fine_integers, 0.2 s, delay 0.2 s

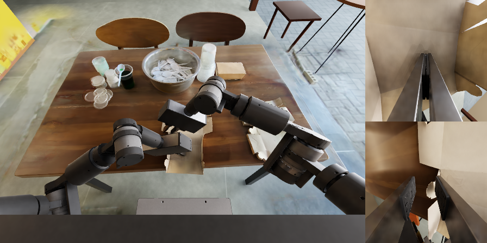R 482 63 49, 4 50 -87, -7 -86 -50, 26. L 398 5 18, 14 -48 -87, -7 -88 47, 0. Base. Head 0 56. Camera 149 1 618, 55 1 -83, 0 -100 -1
48211,6347,4892,-26148,1013,-245,2596,39770,512,1769,26359,-516,2061,0,0,0,0,-4,9767

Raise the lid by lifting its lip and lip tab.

48915,3950,7452,-26141,991,-236,2617,39710,685,1651,26367,-552,2034,0,-21,-8,-1,0,9763
